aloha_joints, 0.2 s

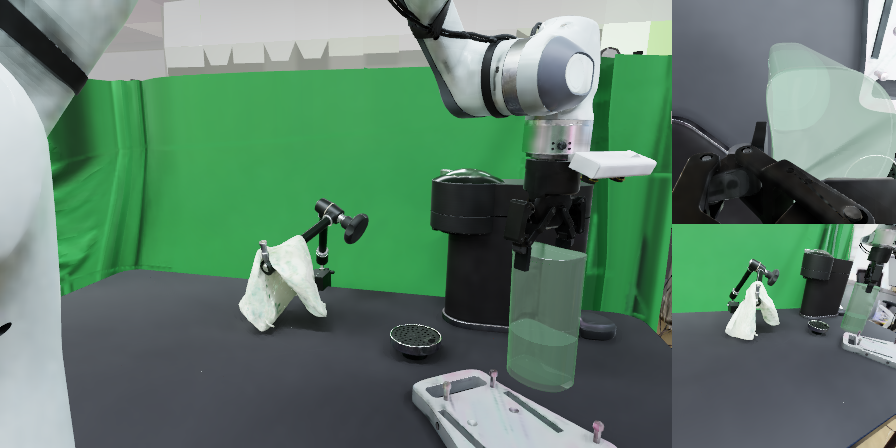R joints -31 31 1 -93 0 124 -79, 591 -340 188, 0 1 -100, -74 67 1, 83. Camera -127 -261 388, 92 33 -20, 33 -94 0
[-0.546, 0.549, 0.025, -1.628, 0.005, 2.167, -1.378, 0.99]

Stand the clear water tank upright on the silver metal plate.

[-0.546, 0.556, 0.023, -1.619, 0.004, 2.164, -1.376, 1.00]
